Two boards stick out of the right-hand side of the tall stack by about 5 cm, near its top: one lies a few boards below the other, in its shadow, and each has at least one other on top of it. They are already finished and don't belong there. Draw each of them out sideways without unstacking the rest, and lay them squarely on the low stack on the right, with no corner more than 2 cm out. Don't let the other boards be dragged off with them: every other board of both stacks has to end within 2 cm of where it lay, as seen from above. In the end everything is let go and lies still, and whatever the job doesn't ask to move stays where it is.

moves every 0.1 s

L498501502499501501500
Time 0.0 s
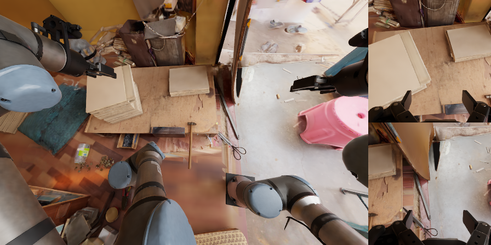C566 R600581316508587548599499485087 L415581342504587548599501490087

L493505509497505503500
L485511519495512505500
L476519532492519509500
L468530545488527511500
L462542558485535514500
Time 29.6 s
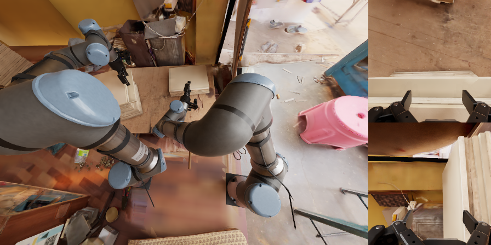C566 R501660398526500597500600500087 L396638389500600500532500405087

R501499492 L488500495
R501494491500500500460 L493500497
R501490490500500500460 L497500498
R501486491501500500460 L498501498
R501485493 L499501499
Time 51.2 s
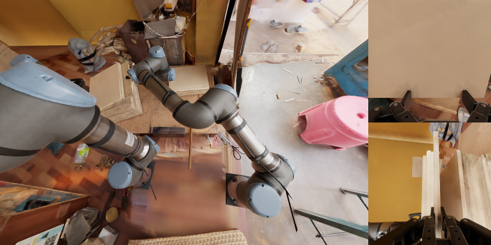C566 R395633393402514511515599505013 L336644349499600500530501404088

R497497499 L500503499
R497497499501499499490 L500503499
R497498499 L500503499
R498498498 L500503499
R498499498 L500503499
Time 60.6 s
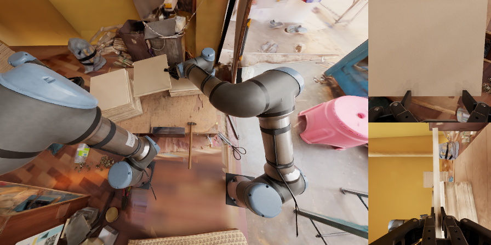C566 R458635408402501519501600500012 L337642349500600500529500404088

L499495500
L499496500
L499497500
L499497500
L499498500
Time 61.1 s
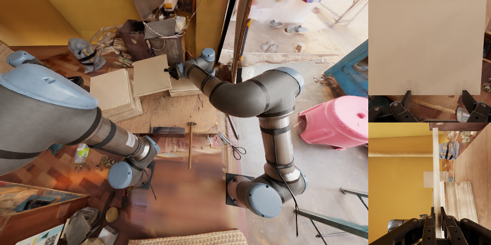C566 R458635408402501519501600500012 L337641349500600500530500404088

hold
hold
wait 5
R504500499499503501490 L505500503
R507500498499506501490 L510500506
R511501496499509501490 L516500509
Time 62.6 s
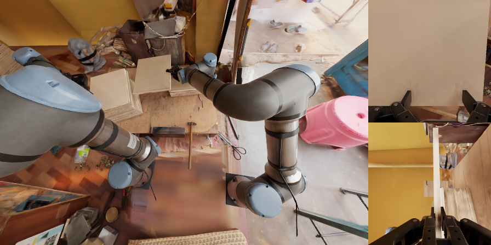C566 R462635407405500531500600500012 L343640353500600500530500404088

R513500495500511500490 L521500511
R514499495500512500490 L522499512
R514499495500512500490 L523499512
R512499496500511500490 L520499510
R512500496500511500490 L520499510
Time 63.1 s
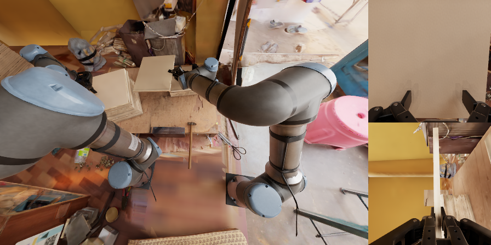C566 R466635406410500543500600500012 L349640356500600500530500404088

R512500496500511500490 L520500510
R513500495500511500490 L521500511
R513500495500512500490 L522500512
R513500495500512500490 L523500512
R511500495500511500490 L520500510
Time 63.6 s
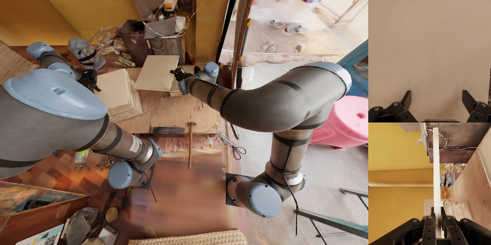C566 R469635405415500553500600500012 L355640360500600500530500404088

R511500495500511500490 L520499510
R512500495500511500490 L520499511
R512500495500511500490 L521499511
R513501495500512500490 L521498512
R513501495500512500490 L522498513
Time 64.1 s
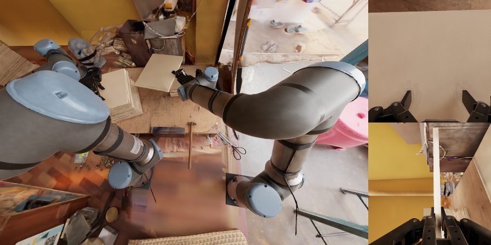C566 R473635403422500563500600500012 L361639363500600500530500404088

R511501496500510500490 L519499511
R511502496500510500490 L519499511
R511504496500511500490 L519500511
R512505496500512500490 L520500512
R513507496500512500490 L521500512
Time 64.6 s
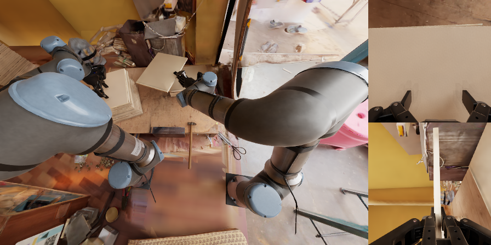C566 R476636403430500571500600500012 L367639366500600500530500404088

R513507495500512500490 L522499513
R511506496500510500490 L519500511
R511507496500511500490 L519499511
R511507496500511500490 L520500511
R511508496500512500490 L521500512
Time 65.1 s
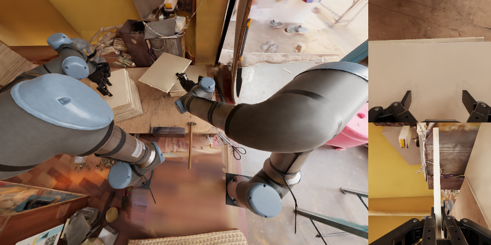C566 R479639402439500579500600500012 L372639370500600500530500404088

R512508495500512500490 L522500512
R512509495500512500490 L522499513
R510508496500510500490 L519500511
R510508496500510500490 L519499511
R510508496500511500490 L519500511
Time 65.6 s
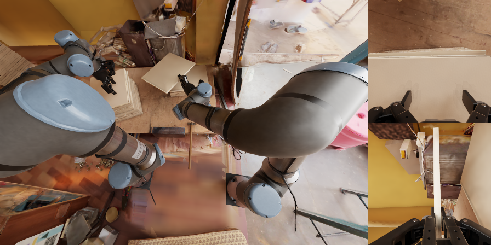C566 R482641400448500586500600500012 L378638373500600500530500404088

R511509496500512500490 L520500511
R511509496500512500490 L521500512
R512510495500512500490 L522500512
R510508496500510500490 L519500511
R510509496500511500490 L519499511
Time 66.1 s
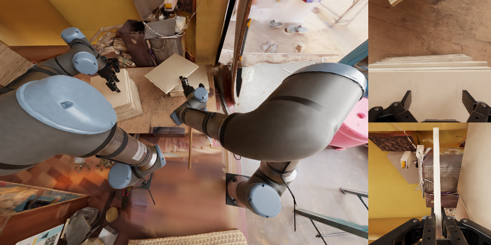C566 R486644399459500591500600500012 L384638376500600500530500404088

R510509496500511500490 L520499511
R510510496500512500490 L521499512
R511512496500512500490 L522500512
R511513496500512500490 L522500512
R510512496500510500490 L519500511
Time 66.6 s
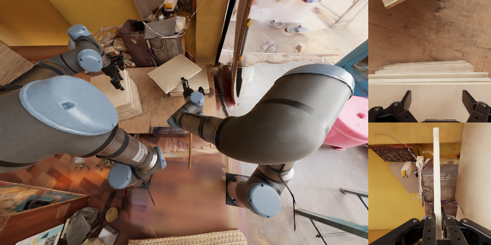C566 R488646399470500596500600500012 L390638380500600500530500404088

R510512496500510499490 L519500511
R510512496500511499490 L519500511
R510512496500511499490 L520500512
R510513496500512500490 L521500512
R510513495500512500490 L522499512
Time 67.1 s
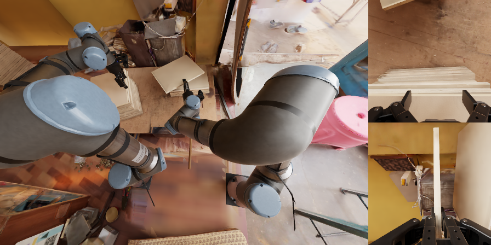C566 R491649398481500598500600500012 L396637383500600500530500404088

R509511496500511500490 L519500510
R509511496499511500490 L519500511
R509511497499511500490 L520500511
R509511497500511500490 L521500512
R509512496500512499490 L522499512
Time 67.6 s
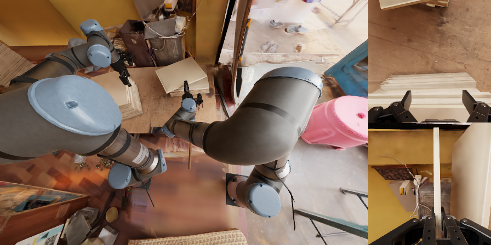C566 R494652397493500600500600500012 L401637387500600500530500404088

R509512496500512499490 L522499512
R508510497500511499490 L519500510
R507510497500510500490 L518500510
R507510497500510500490 L517500510
R506509497500509500490 L517500509
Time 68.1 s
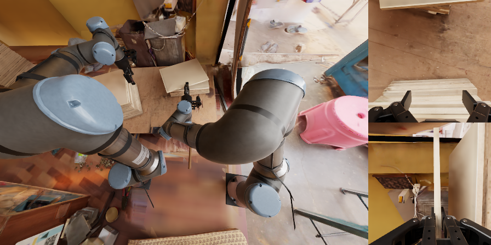C566 R496654396505500600500600500012 L407637390500600500530500404088

R506509498500509500490 L516500509
R506509498500508500490 L515500508
R505508498500507500490 L514500508
R505508498499506500490 L512500507
R504507498499506500490 L511500506
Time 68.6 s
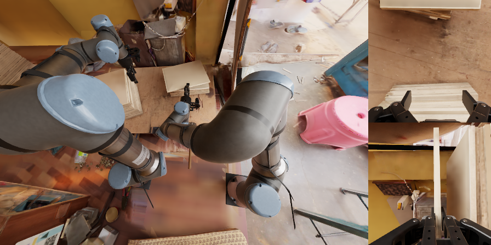C566 R498656395513500599500600500012 L411637392500600500530500404088

R504506498499505499490 L510500505
R504506498500505499490 L510501505
R503505499500504499490 L508501504
R503505499500504499490 L506501503
R503506499500505500490 L503501502
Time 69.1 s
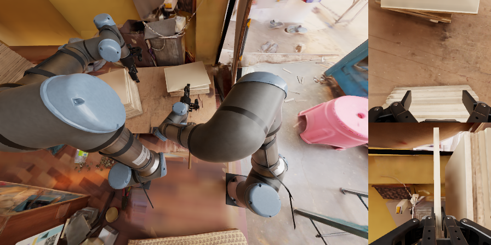C566 R499657395518500598500600500012 L413637393500600500530500404088

R503506499500505500490 L502501501
R504506498500505500490
R504506498500505500490
R503506498500505500490
R503506499500504500490
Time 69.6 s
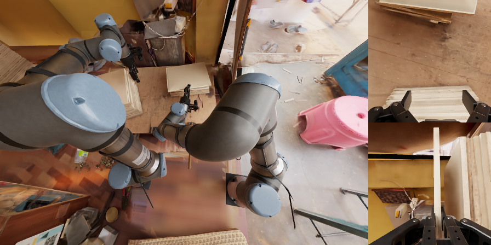C566 R500659394523500597500600500012 L414637394500600500530500404088

R503505499499504500490
R503505499499504499490
R503505499499504499490
R503505499500504499490
R503505498500504500490
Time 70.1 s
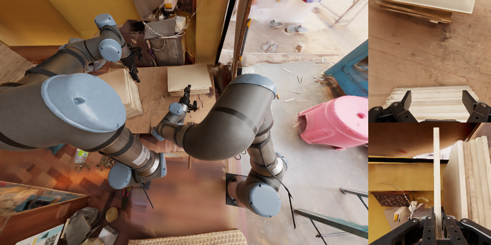C566 R501660394527500596500600500012 L414637394500600500530500404088

R503505498500504500490
R503505498500504500490
R503506499500504500490
R502505499500503499490
R501504499
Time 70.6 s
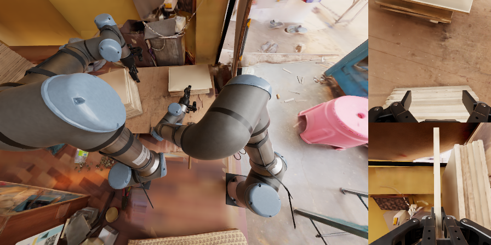C566 R501661394530500595500600500012 L414637394500600500530500404088

R501503500
R501502500
R501502500
hold
hold
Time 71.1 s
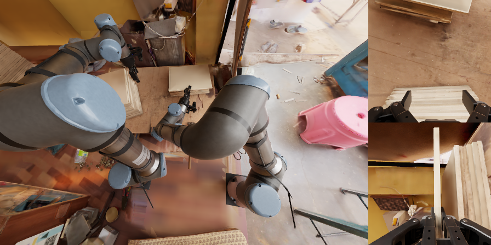C566 R502661394531500595500600500012 L414637394500600500530500404088

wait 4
R497505499
R494510499
R493513498
R493510499500499501516
R494507499500499501516
R496503500500499501516
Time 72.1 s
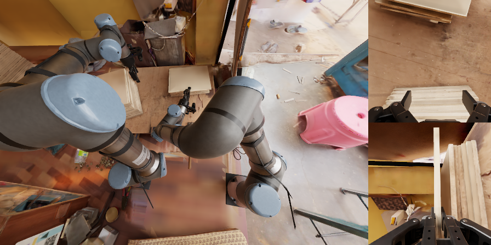C566 R501664393531500595500600500014 L414637394500600500530500404088

R496501500500499500516
R497500500500499500510
R497500500
R498500500
hold
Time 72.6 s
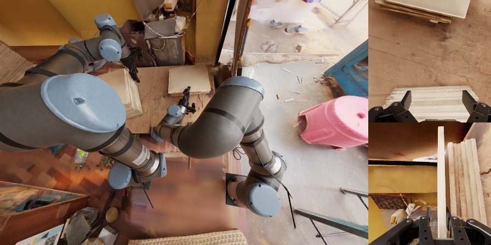C566 R500665393530500595500600500027 L414637394500600500530500404088

hold
hold
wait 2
R501499500500501500519
R501497500500501500519
R501495500500501500539
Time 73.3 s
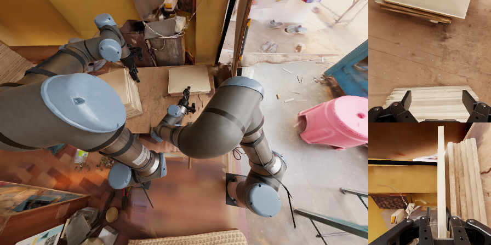C566 R500664393530500595500600500033 L414637394500600500530500404088

R500492500500500500539
R500489500500500500540
R499487500500500500540
R501488494500500500529
R502491489500500500521
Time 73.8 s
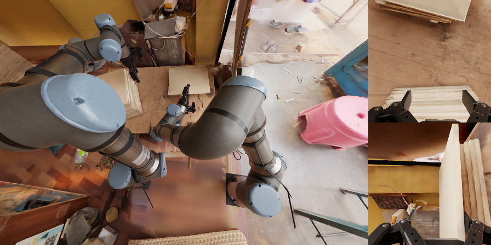C566 R500662393531500595501600500080 L414637394500600500530500404088

R503493483500500501510
R505495479
R505496477
R506497476
R505492482
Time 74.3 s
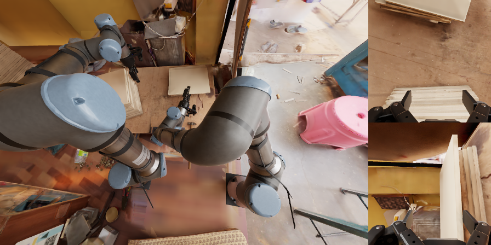C566 R501661387530500595500600500086 L414637394500600500530500404088

R503487487
R502488499
R501490508
R500494516
R499495521
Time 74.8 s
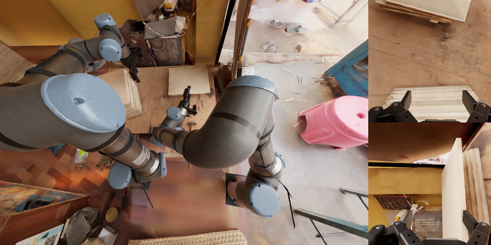C566 R501658387531500595500600500086 L414637394500600500530500404088

R499497519
R499499520
R499500521
R500500523
R500500524
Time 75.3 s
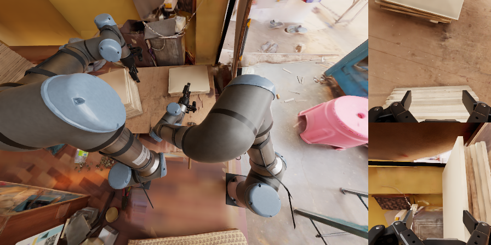C566 R501658393531500595500600500087 L414637394500600500530500404088

R500500520
R500500517
R500500513
R500500509
R500500506
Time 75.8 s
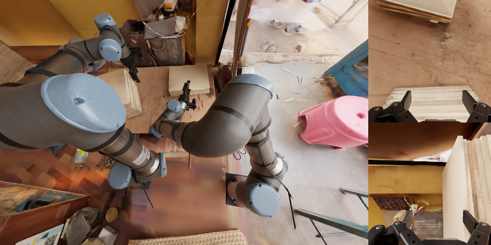C566 R501658397531500595500600500087 L414637394500600500530500404088

R501499500
R501498494
R501492492
R501487490
R501481490
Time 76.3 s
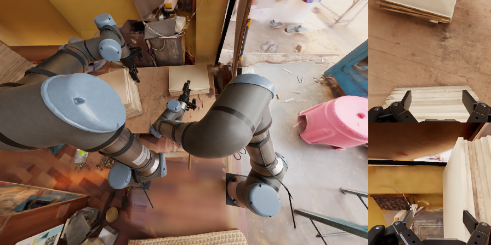C566 R501657396531500595500600500087 L414637394500600500530500404088

R501478491
R501476491
R501475491
R501475491
R501476492
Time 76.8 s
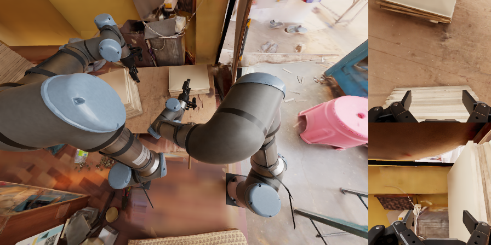C566 R501650394531500595500600500087 L414637394500600500530500404088

R501482493
R501488495
R501493497
R501496498
R501497498
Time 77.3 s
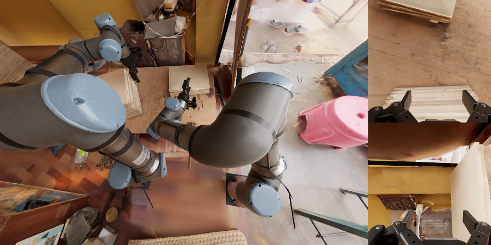C566 R501647393531500595500600500087 L414637394500600500530500404088

R500498499
hold
hold
hold
hold
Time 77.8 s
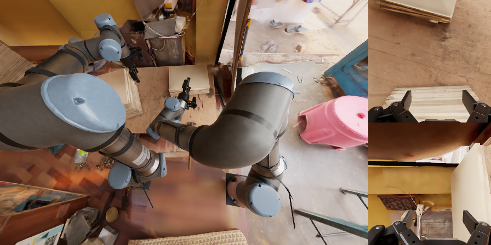C566 R501646393531500595500600500087 L414637394500600500530500404088

hold
hold
hold
hold
hold
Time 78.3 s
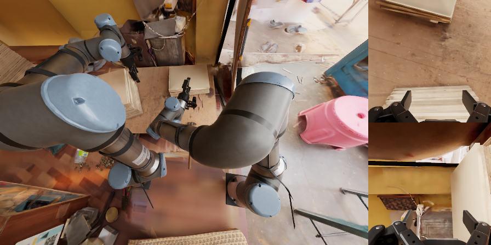C566 R501646393531500595500600500087 L414637394500600500530500404088

hold
hold
hold
hold
hold
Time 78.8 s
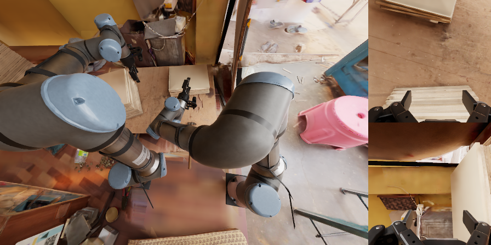C566 R501646393531500595500600500087 L414637394500600500530500404088

done
